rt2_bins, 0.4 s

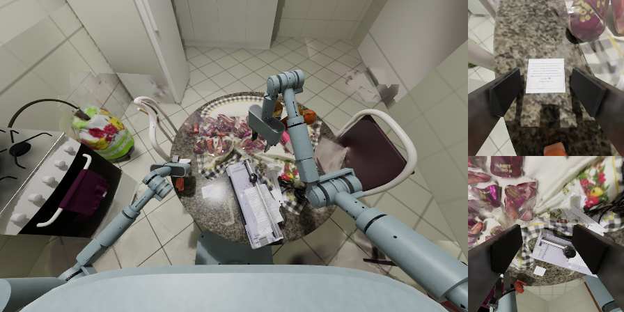R 579 -123 192, 2 -3 -100, -77 -64 0, 73. L 563 277 21, 59 -6 -81, -9 -100 0, 72. Base. Head 0 60. Camera 173 -1 792, 50 0 -87, 0 -100 0

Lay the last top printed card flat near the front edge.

0 128 128 128 128 128 128 47 125 130 132 129 131 128 48 128 128 128 128 128
